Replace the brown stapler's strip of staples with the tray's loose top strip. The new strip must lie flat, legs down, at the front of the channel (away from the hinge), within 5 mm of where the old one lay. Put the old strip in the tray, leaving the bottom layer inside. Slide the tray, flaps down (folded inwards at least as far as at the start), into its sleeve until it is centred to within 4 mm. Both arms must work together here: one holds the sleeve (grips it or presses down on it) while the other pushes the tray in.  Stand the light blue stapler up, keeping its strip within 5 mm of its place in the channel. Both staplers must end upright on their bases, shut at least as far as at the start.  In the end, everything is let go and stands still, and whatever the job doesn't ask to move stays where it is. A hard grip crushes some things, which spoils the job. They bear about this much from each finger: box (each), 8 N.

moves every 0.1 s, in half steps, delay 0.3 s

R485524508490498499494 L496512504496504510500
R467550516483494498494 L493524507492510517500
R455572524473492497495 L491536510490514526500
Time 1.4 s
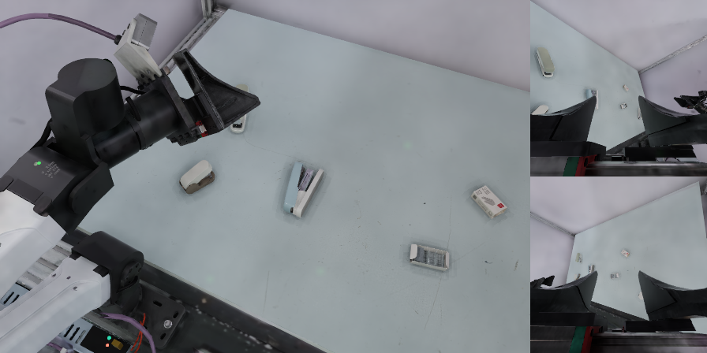C556 R619598306509540591582549470083 L492613355569511572556428458083

R467558516479496497500 L493522507494514522500
R477554511476500494493 L496512502497520524500
R478558512471500493493 L494510500500526527500
R477558514471498493494 L492508503501524525500
R468570517464496495491 L490514505497526530492
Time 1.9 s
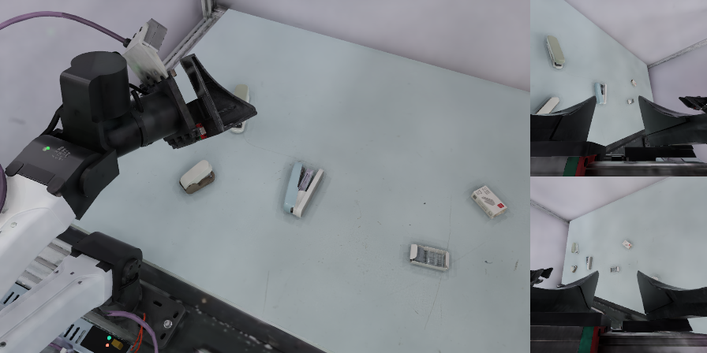C556 R611607310503550586584546470077 L490622357568526568562431464083

R471576514463498493491 L494514500496528531492
R475568513466500493494 L496502499499528528494
R468572514464498495491 L494504500497528530500
R471572514463500493492 L492512500496528531500
R474564514467500495493 L492508500497524527500
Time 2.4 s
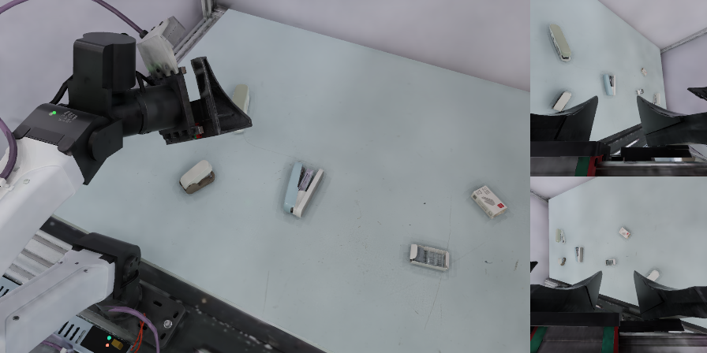C556 R604618313500566576587537468063 L489627359569542558570439462076

R470568516466498493491 L489512503494526530494
R470566516466498493491 L487516502493526532494
R475554515470498492493 L488508505496524529495
R470556519467496492490 L486512506497524530500
R470550521467496492490 L483518504495524533500
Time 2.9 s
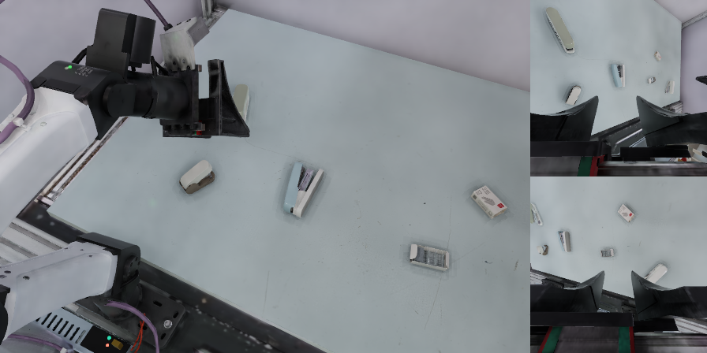C556 R595632317497581559590528466051 L488633360566560545575449458072

R476534524475498491493 L485512505496522529500
R472542526473496492490 L486516506495524533494
R470546521470496492490 L485518505493526534494
R474536523474498493492 L488512505494524530495
R467546522468496493500 L486516506492524533500
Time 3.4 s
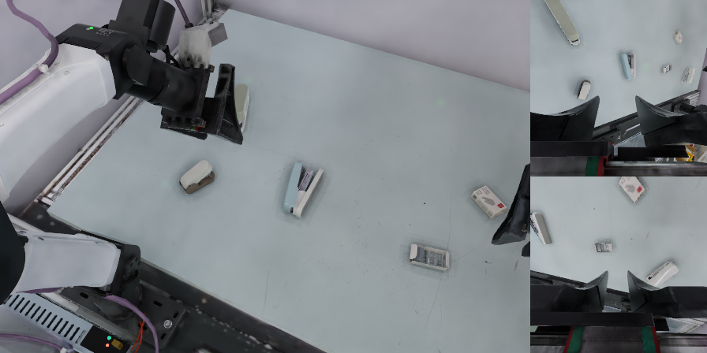C556 R588646320496593538593518467037 L485639362558574533578459453069

R467548519464494492500 L482520505490524534500
R475534518473496492500 L486510506493522529500
R470542516474496493489 L483516507492524533493
R467546510476498494489 L479518505489526536493
R477528511484500494492 L485510505493522529494
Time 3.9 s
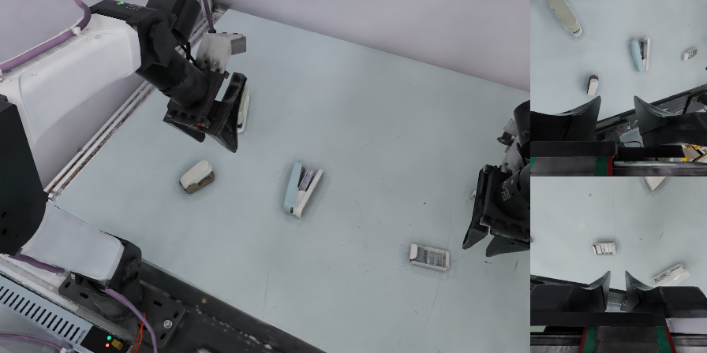C556 R581657324496598518595509470029 L483645363546587520579471446064

R471538520484498494500 L483514504490522532500
R468544517481498494500 L479516503488524535500
R475530518487498494500 L485506505490520529500
R485520511488500495500 L483512507488522532500
R499500499494502495500 L479514503486524536500
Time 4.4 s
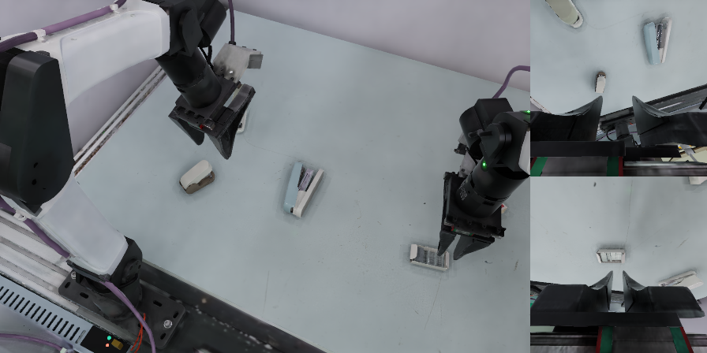C556 R574667327498600504596503473019 L481650365530595509577481439057

R506486503 L478520507484528542491
R506486503 L475528507481528542491
R506488503 L476520503485522535493
R504490501 L475512501489518527500
R504494498 L479504503493516520500
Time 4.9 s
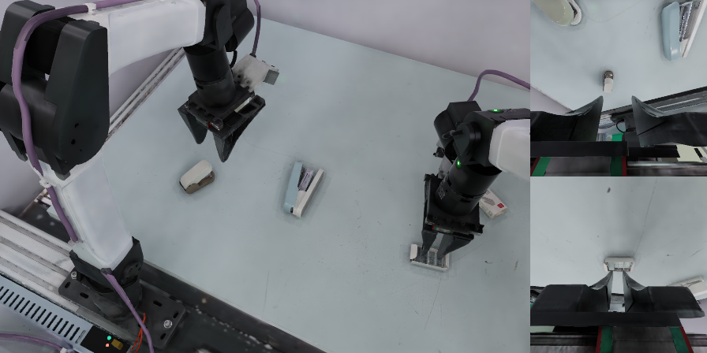C556 R571672328498600499597501475019 L480656368511599499572492431052

R503498497 L482502505492514517500
L485504505491512516500
L486504501491512516500
L489502501491512513500
L489500501491512513500
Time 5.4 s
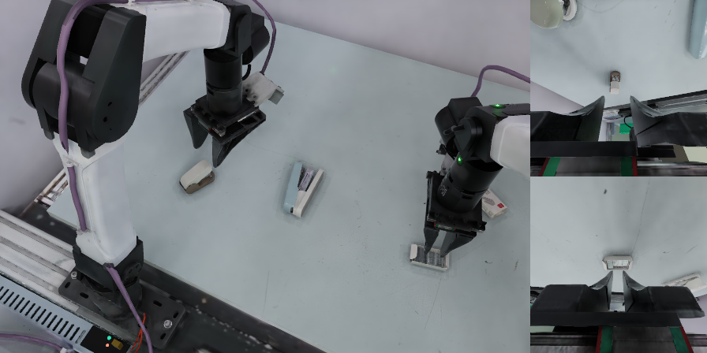C556 R571670329500600499597499474019 L477661369496600493567498426049

L489498501492510512500
L491494498495510509500
L494488495495508506500
L495486493494508503500
L495486493494506503500
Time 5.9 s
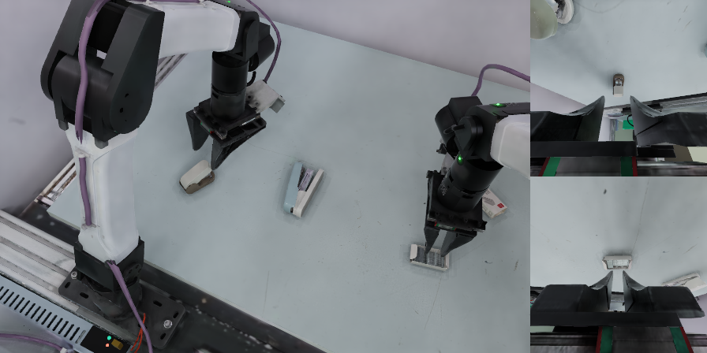C556 R571670329500600499597499474019 L476664370490599491565500424049

L494486495494506503500
L496486496494504503500
L497490497
L498496496
L497502494
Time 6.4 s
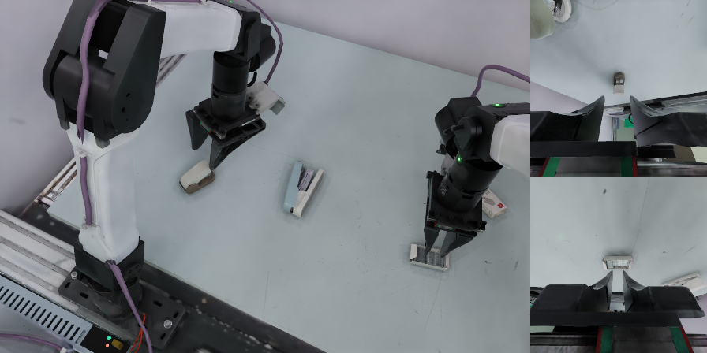C556 R571670329501600498597499474019 L476664370488599490563500422049

L498502496
hold
hold
hold
R497510500 L501516496500504500492
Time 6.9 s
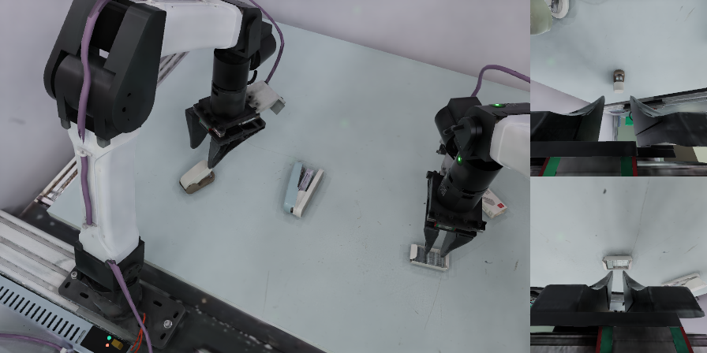C556 R571670329501600498597499474019 L475663370487598488562499421049

R494518500 L500528492500508500492
R494522500 L498534490500510500494
R492524500 L497540492500508500490
R490520499 L499536499503504500491
R487518496 L500534503504502498493
R488514495 L501526501
R486512495 L501518501
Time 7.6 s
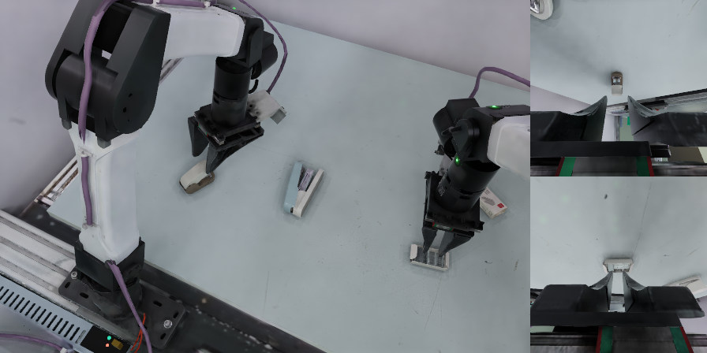C556 R571672330500600499597499474019 L475666368486598488559499419036

R484510497 L501514501
R486508498 L499512499
R487510496 L499512499
R490512499 L497510497
R494510500 L497508497
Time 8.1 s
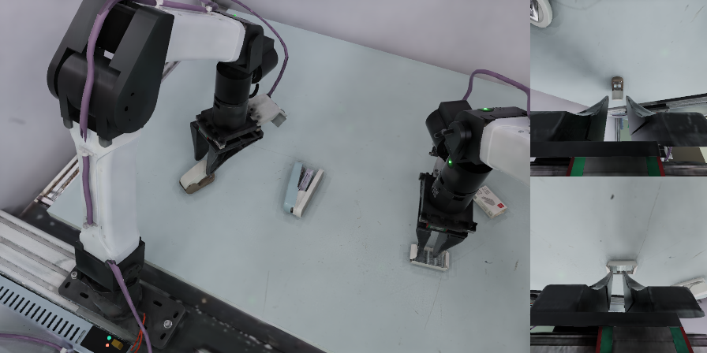C556 R569673330501600499597499474019 L475668369486598489558499419033

R494508500 L499506499
R496506499
R496504499
R496504499
R496504499
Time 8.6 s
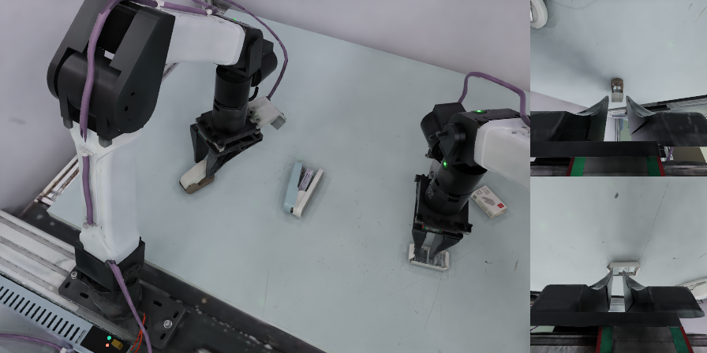C556 R568674330501600498597499474019 L475670368486598489558500419033

R497506497
R497504497
R500504497
R500504494
R501504493
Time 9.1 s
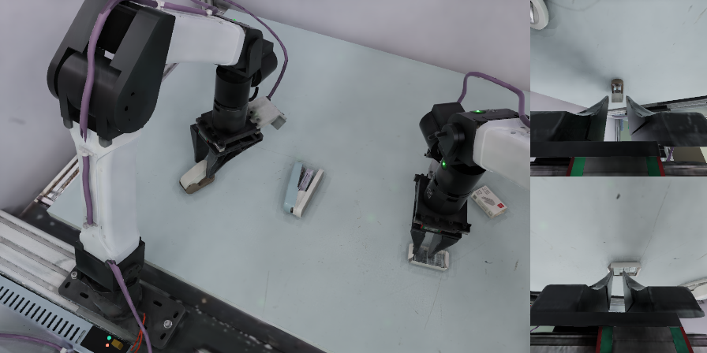C556 R568674330500600499596499474019 L475670369486598490558500419033

R503504494
R503502494
R501502496
hold
hold
hold
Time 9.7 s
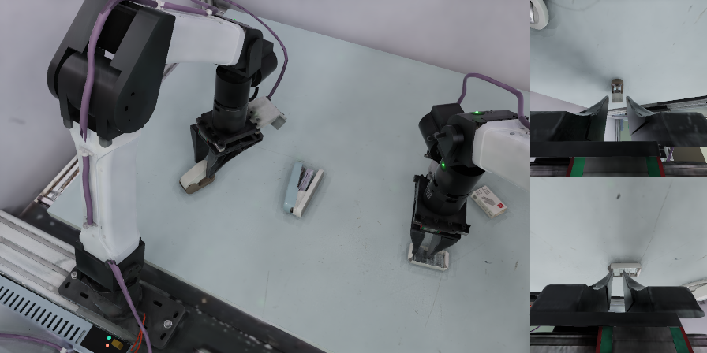C556 R568675330501600499596499473019 L475670369486598490558500419033

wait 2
R499504499
R497510500
R497508500
R496506502
R496502502
R496500502
R496500502
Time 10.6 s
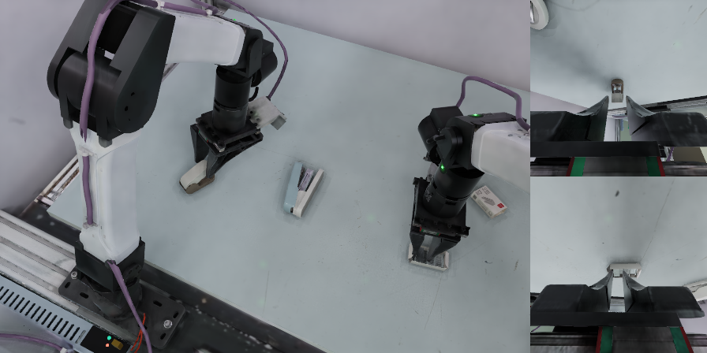C556 R568676329501600498596499473019 L475670369486598490558500419033

hold
hold
hold
hold
hold
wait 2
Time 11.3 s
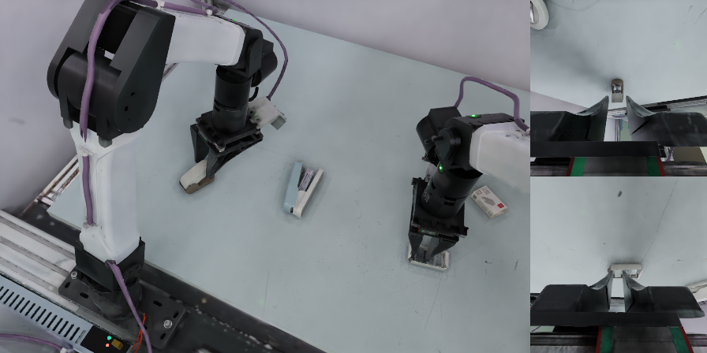C556 R567676329501600498596499474019 L475670369486598490558500419033

R501500501501500501490 L500500500500500500480
R500500500501500501490 L500500500500500500480
R500500500501500501493 L500500500500500500485
L500500500500500500491
L500500500500500500491
L500500500500500500491
hold
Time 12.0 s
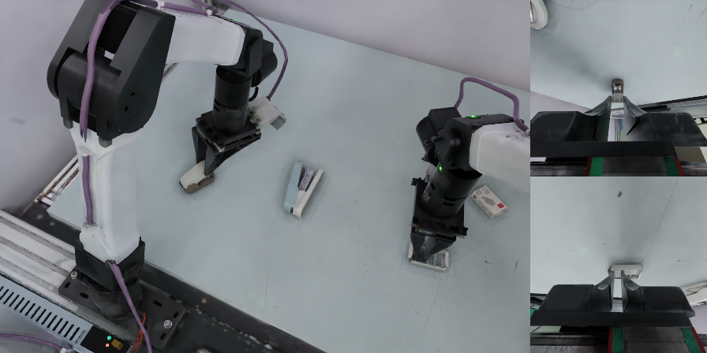C556 R567677329501600498596499474011 L475670368486598490558500419022

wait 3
R501492501 L501486501501500499490
R501488501 L501474501503500497490
R503480500 L503460503503500494490
R503472500 L506448505507500493490
R503458500 L509434511508500491490
R504446501 L512424516510500492490
R504446501 L514430518510500492490
R503448506 L511442512507500493490
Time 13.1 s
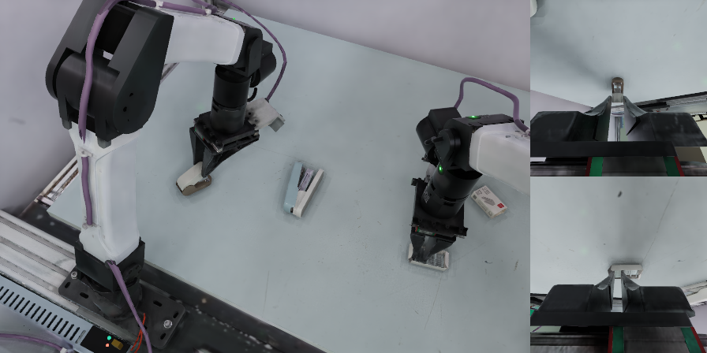C556 R567677329501600498596499474011 L474668367485598487558499419022

R502452510507500501500 L507452507505500494490
R502456513507500501500 L507456507505500494490
R502458513507500501500 L510454509507500493490
R502462513507500501500 L511458512507500493490
R502476507 L511462512508500494490
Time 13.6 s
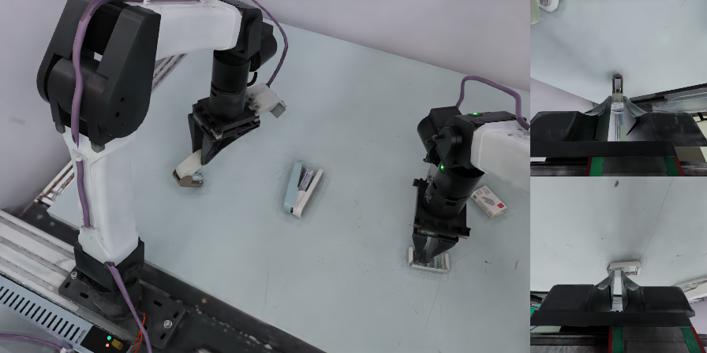C556 R567675328501600496596498474011 L474661368485598488558499419022

R503492500 L512468511508500494490
R503506497 L510472509508500494490
R504510498 L511474512510500492490
R503510500 L509474514510500492490
R500508500 L511478512510500492490
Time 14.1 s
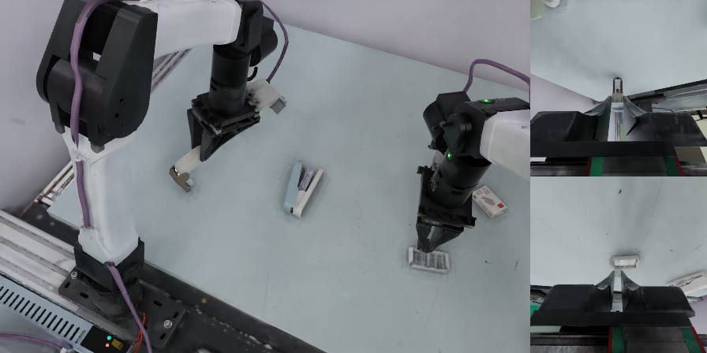C556 R567669330500600500596500473011 L474658368485598488558499419022

R500508500 L507484507505500494490
R500508500 L504496501
R500508500
R500508500 L501504499
R499508501 L503504500
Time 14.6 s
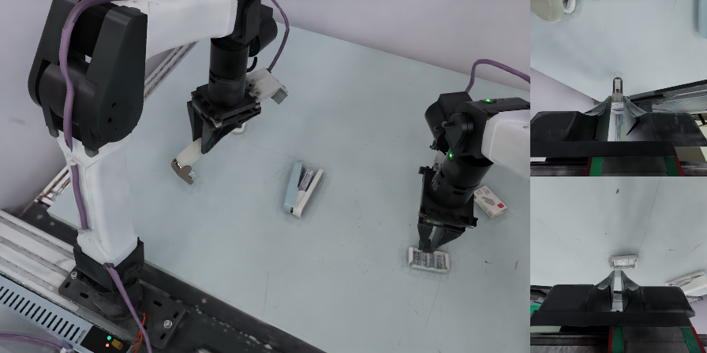C556 R568669330500600500596500473011 L475655369488599493558501419022

R499508501 L500504500
R499508499 L500504500
R499506501 L500504500
L500504500
hold
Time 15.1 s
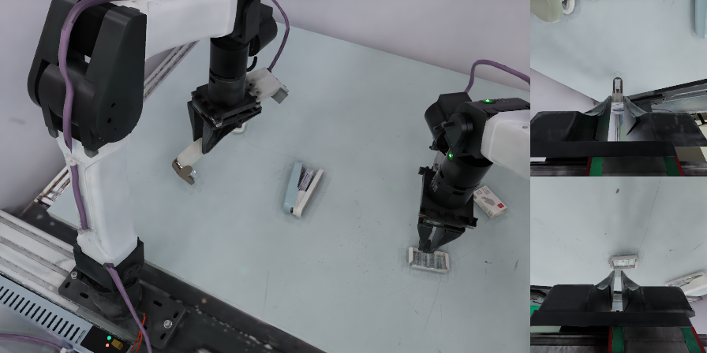C556 R568669330500600499596499473011 L476654369489599492558500419022

hold
hold
hold
hold
hold
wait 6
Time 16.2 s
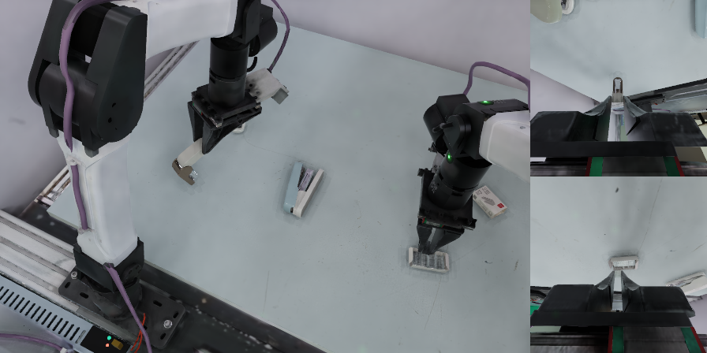C556 R568670329500600499596499473011 L476655369489599492558500419022

hold
R500490476500506500500 L520488483500502500490
R502482453500514500500 L541474467500506500490
R501480448500514500500 L543472464
R502472435503526500500 L554470452500506500490
R501468436506532500500 L554474443499502501490
R501476442504532501500 L544478448500500503490
R500480438504536501500 L552480445501502501490
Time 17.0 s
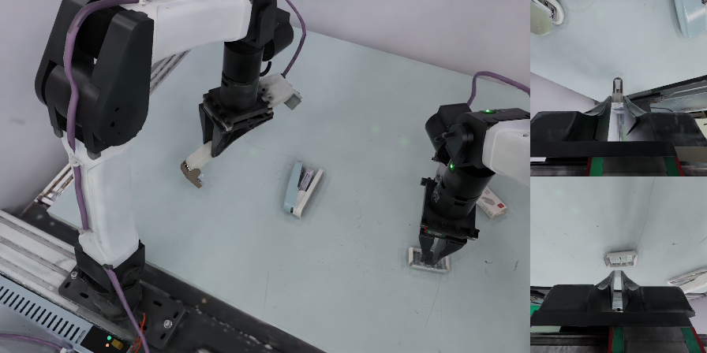C556 R568670325501600497595498470011 L481653366488599492553500415022

R501484433504538501500 L556484440501502501490
R500488438503534500500 L547486451
R501484436503536500500 L552488448500500500490
R500484438504540501500 L555492445500500500490
R500490438501536501500 L546494452499500501490
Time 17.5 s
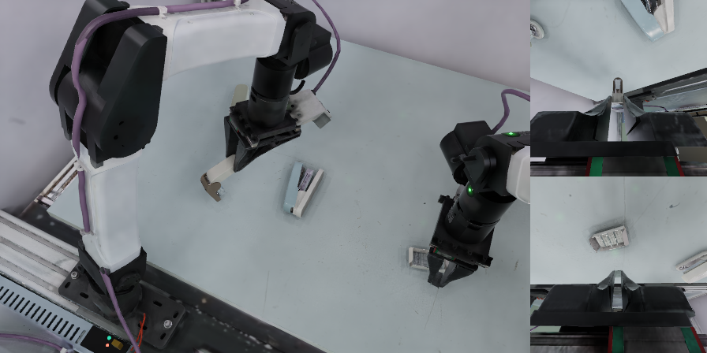C556 R569667313501600497589498455011 L492651357486599493546500411022

R499488432501534501500 L551498446497502503490
R499486432503530500500 L555498442497502503490
R501492436500524500500 L547496451
R500494455500518500500 L548500449499500501490
R501498474499512499500 L544502451497500503490
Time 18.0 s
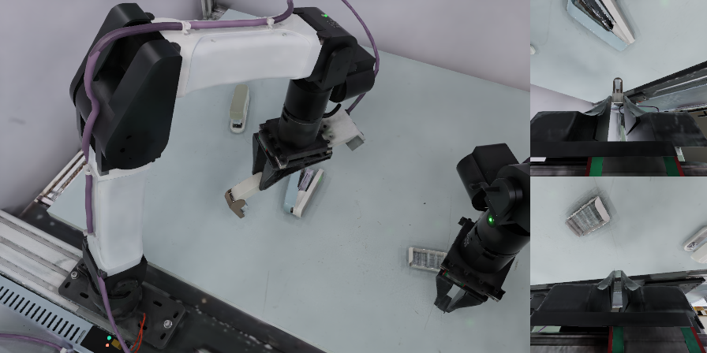C556 R569664303500600499579500439011 L502651348486599494539500408022

R500504479496508499500 L541504454499500504490
R502506477496506499500 L529504467
R502506477496504499500 L521508471
R502506477496504499500 L516508477499494501490
R502502483 L516510479
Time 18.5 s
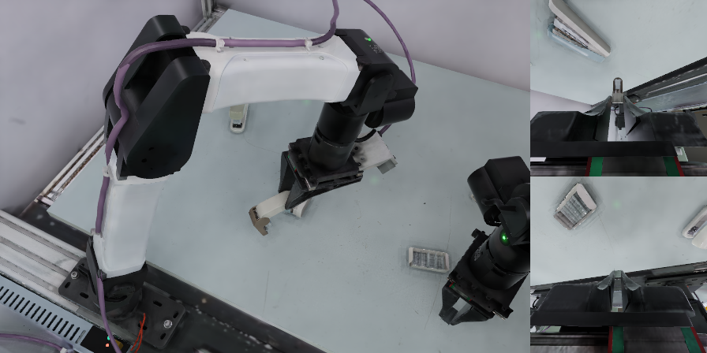C556 R569662299499600502575502433011 L512651340485599495534500406022

R501498490 L517510481
R501496496 L520510481
L522508485501496499490
L522508488
L522508488
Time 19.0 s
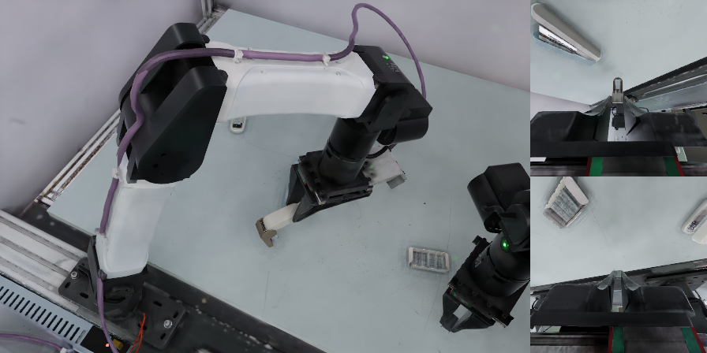C556 R569663297500600500573501432011 L515654335482598494533500406022

L518508489
L515504492501496496490
L512502495501496496490
L511500497501494496490
L510500498501494496490
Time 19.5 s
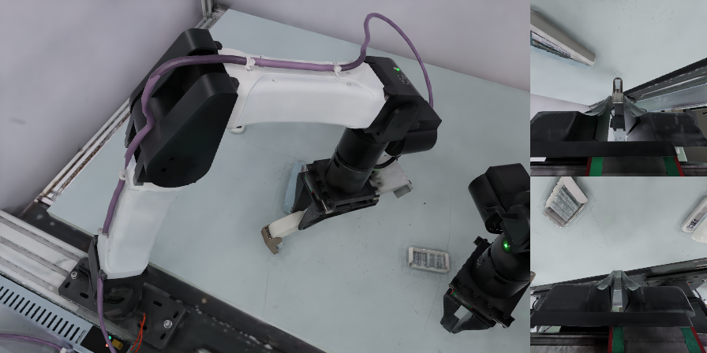C556 R569663296500600500573500432011 L517655333482598494532500405022

L508500497501494496490
L508500497
L506500497
L504498498
hold
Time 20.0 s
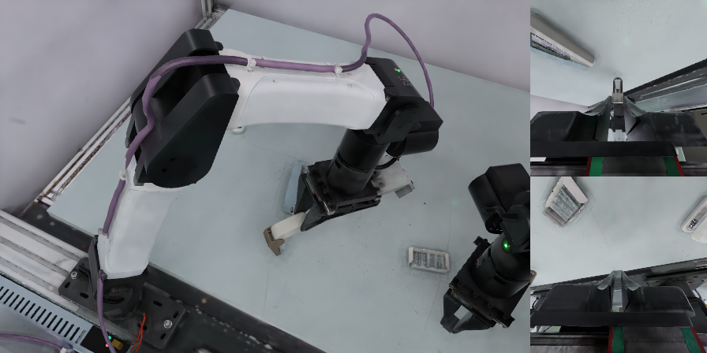C556 R569663296500600500573500432011 L518656333483598494534500406022

hold
hold
hold
L507504504
L517512508
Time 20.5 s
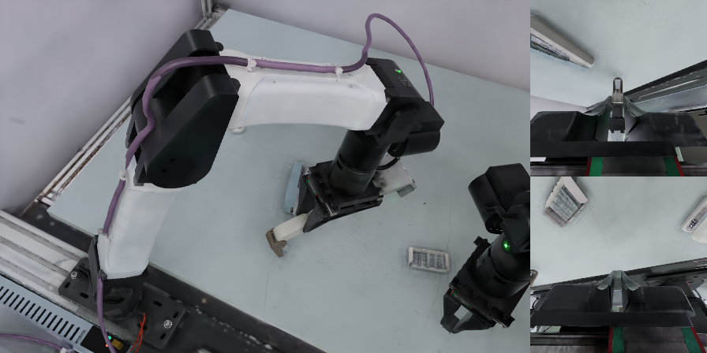C556 R569663296500600500573500432011 L519656333484599494535500406022

L526516510
L532522512
L533520514
L533516514
L530512514
L525510511499502507490
L523512510498502509490
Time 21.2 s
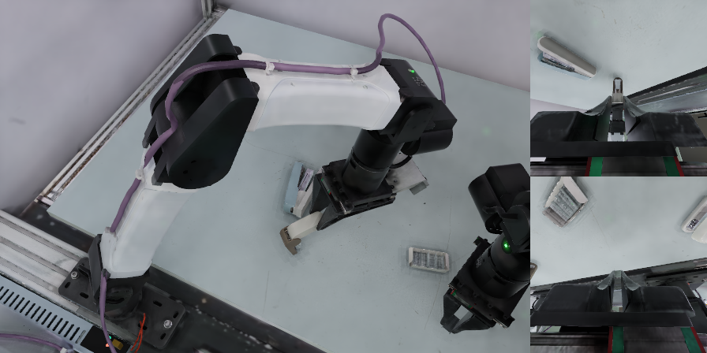C556 R569663296500600500573500432011 L524658335485599495535500406022

L522514512498502509490
L520514510496502510490
L519512509496502510490
L516512509498502509490
L510512507498502509490
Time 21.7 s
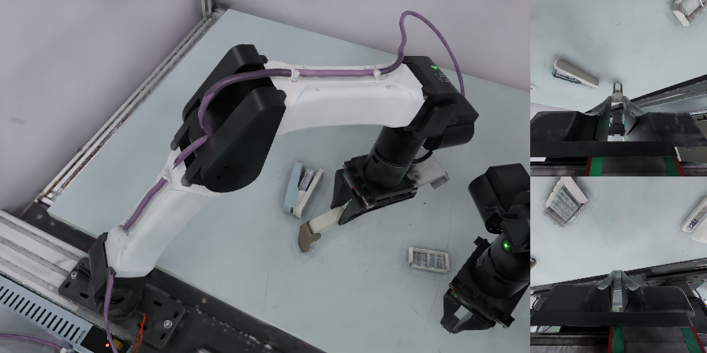C556 R569663296500600500573500432011 L534659338487599495535500406022

L500508503498502509490
L499508501497502506490
L497510503497502506490
L497512503
L502514504
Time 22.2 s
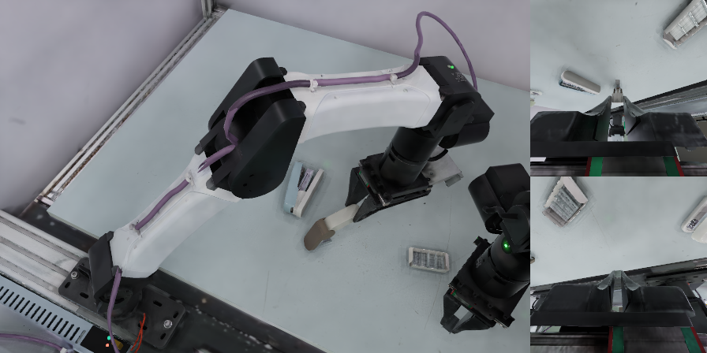C556 R569663296500600500573500432011 L539661340488599496535500406022

L502516504499502504490
L502514504
L497512503
L497510503
L492508500
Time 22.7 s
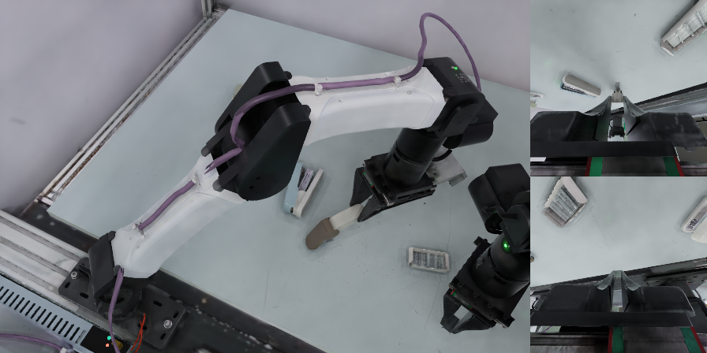C556 R569663296500600500573500432011 L541662341488599496535500406022

L492508500
L492508500
L492508500
L492506500
L492504500
L494500500
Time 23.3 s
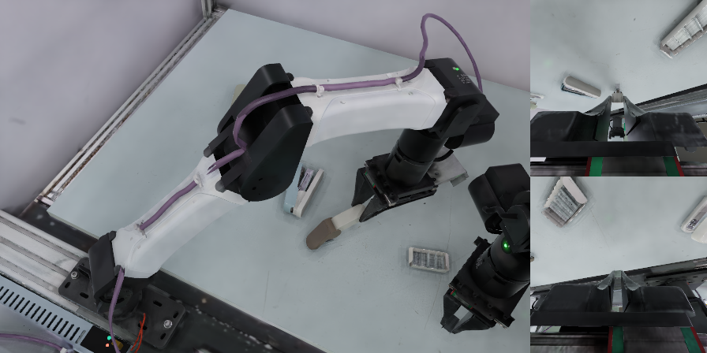C556 R569663296500600500573500432012 L542663341488599496535500406022

hold
hold
hold
hold
L491486498502500491490
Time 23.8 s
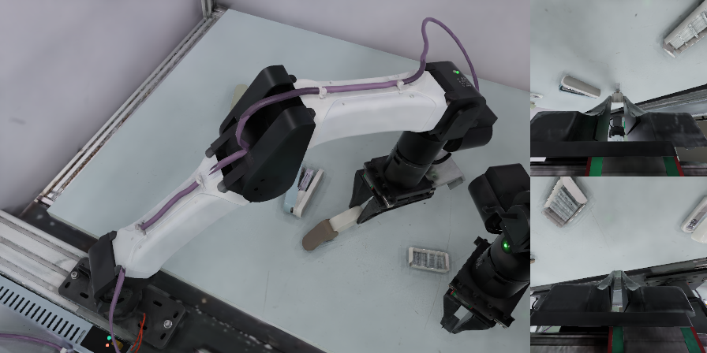C556 R569663296500600500573500432012 L541663341486599495535500406022

L483472495506500484490
L475460491510500474490
L484438494515500460490
L496432499521500444490
L501442501524500438490
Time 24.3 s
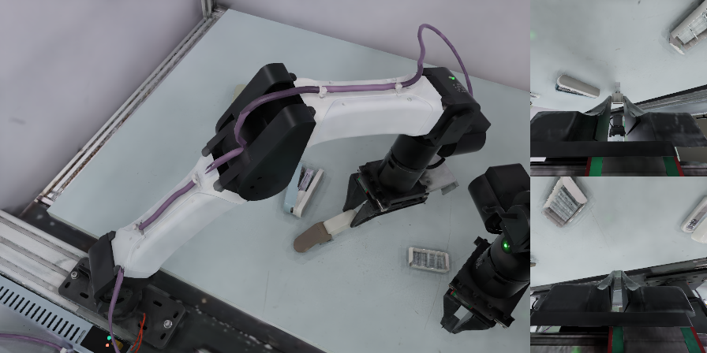C556 R569663296500600500573500432012 L537665339484598494534500406022

L501458501525500436490
L507466504525500434490
L509468505526500432490
L512466505528500431490
L513466506529500429490
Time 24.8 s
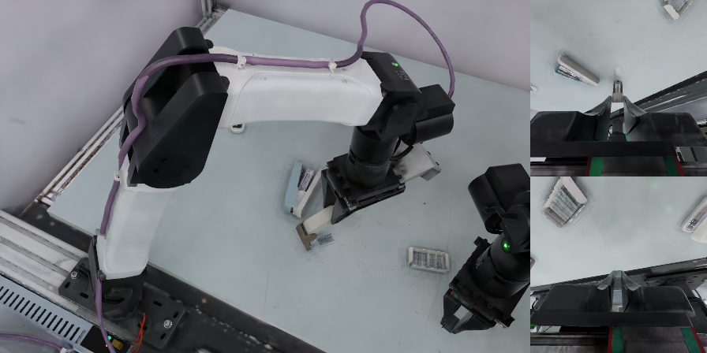C556 R569663296500600500573500432012 L529656336507600502535500406022

L514468505529500429490
L514470505527500428490
L514468505527500428490
L514468505527498428490
L513464506527498428490
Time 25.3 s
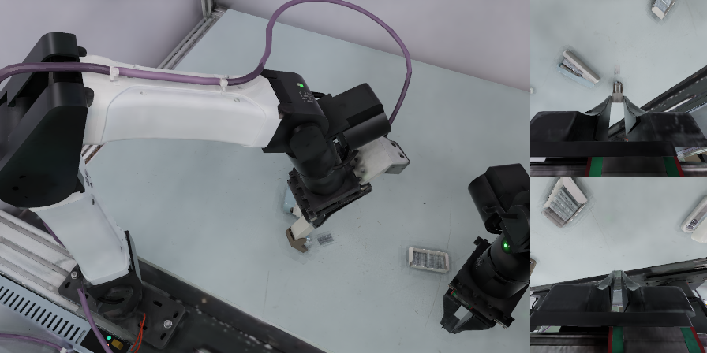C556 R569663296500600500573500432012 L522654334537592513534500406022

L512466505529498426490
L507466504529498426490
L506468503526498432490
L503468503524498438490
R475500518500506500500 L504470504519498452490
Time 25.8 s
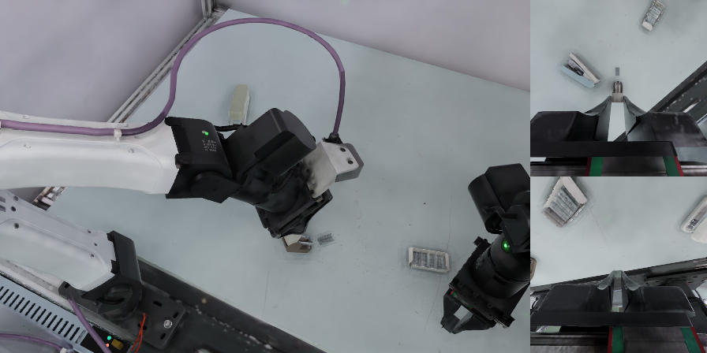C556 R569663296500600500573500432012 L516654331564573523534500406022

R451500537500510500500 L503476503514498464490
R431498553500516500500 L501480501510498474490
R421492569504524501500 L497492500507498480490
R423486573506532503500 L493500499508498483490
R424486569506536503500 L491506498505498486490
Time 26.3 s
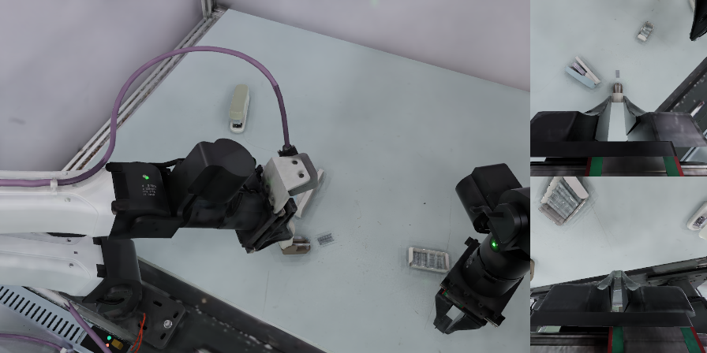C556 R565664297501600497573498432012 L511654330578555528534500406022

R423488568504538501500 L493506499506498487490
R421488564501536501500 L496504499505498488490
R423488562501536501500 L497508500505498488490
R424488561501536501500 L497508500504498490490
R424488561501538501500 L499510501504498490490
